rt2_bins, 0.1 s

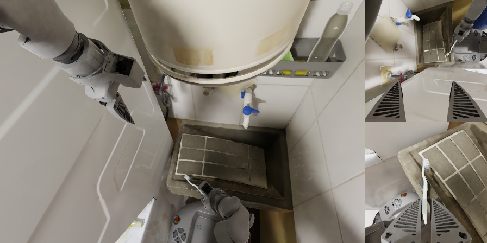R 389 35 20, 26 39 -88, 87 -49 5, 21. L 476 232 585, 33 0 -94, -94 0 -33, 119. Camera 196 -46 978, 50 27 -83, 28 -95 -14

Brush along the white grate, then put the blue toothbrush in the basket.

0 128 128 128 128 128 128 210 128 128 128 128 128 128 2
